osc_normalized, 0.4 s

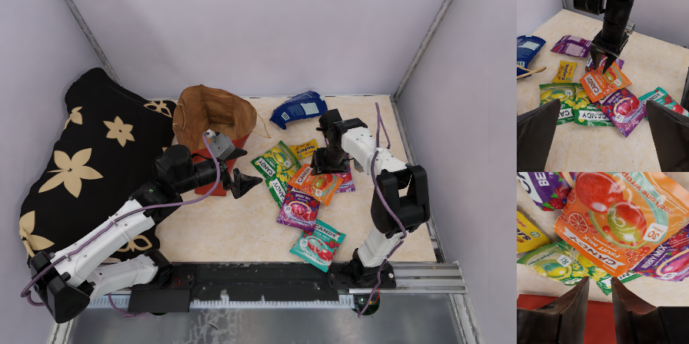R 327 -186 108, 10 4 -99, -99 2 -10, 25. L 225 19 311, 43 -89 -12, -90 -44 4, 90. Camera -163 -24 957, 50 3 -87, 0 -100 -3

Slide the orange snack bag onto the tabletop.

[0.192, 0.260, -0.062, 0.006, 0.000, 0.086, 0.44, 0.000, 0.000, 0.000, 0.000, 0.000, 0.000, -1.00]
